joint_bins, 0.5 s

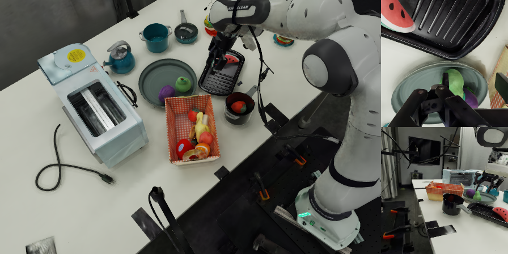R joints -15 25 1 -106 30 125 -90, 625 -64 127, 5 40 -91, -85 50 17, 63. Camera 113 469 1059, 35 -29 -89, -65 -76 -1

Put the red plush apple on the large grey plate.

144 108 127 112 119 109 199 183
